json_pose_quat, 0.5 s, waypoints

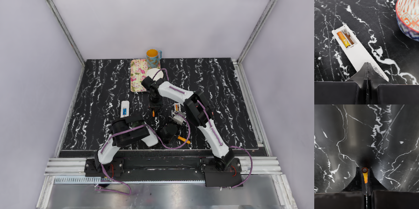R 334 49 22, 16 12 -98, 3 -99 -11, 9. L 262 -100 38, 84 -51 -21, -53 -84 -8, 0. Camera -176 14 958, 50 1 -86, 0 -100 -1
{"right": {"position": [0.334, 0.049, 0.022], "rotation": [0.057, -0.995, -0.012, -0.080], "gripper": 0.009}, "left": {"position": [0.262, -0.100, 0.038], "rotation": [0.145, 0.741, -0.238, 0.611], "gripper": 0.000}}

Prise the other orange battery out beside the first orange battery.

{"right": {"position": [0.333, 0.048, 0.037], "rotation": [0.055, -0.995, -0.012, -0.079], "gripper": 0.024}, "left": {"position": [0.258, -0.094, 0.018], "rotation": [0.125, 0.754, -0.261, 0.589]}}
